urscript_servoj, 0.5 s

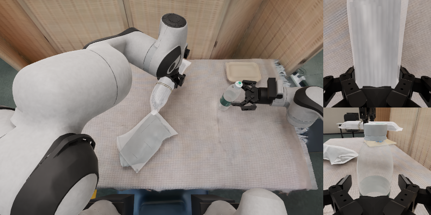R joints 80 -86 -109 -116 -11 120 -149, 521 -334 130, 19 95 -25, 98 -19 0, 85. L joints -16 19 -12 -109 8 127 -50, 551 -29 194, 0 4 -100, -46 -89 -3, 70. Camera 144 -14 873, 39 2 -92, 0 -100 -2
servoj([1.3954, -1.5033, -1.9067, -2.0230, -0.1939, 2.0942, -2.6033]) # right
rq_move(0) # right
servoj([-0.2777, 0.3398, -0.2139, -1.9049, 0.1333, 2.2175, -0.8679]) # left
rq_move(46) # left

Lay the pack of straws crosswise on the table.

servoj([1.3995, -1.4843, -1.9118, -2.0309, -0.1727, 2.1052, -2.6115]) # right
servoj([-0.1810, 0.1596, -0.2191, -2.1473, 0.0483, 2.3012, -0.6054]) # left
rq_move(165) # left
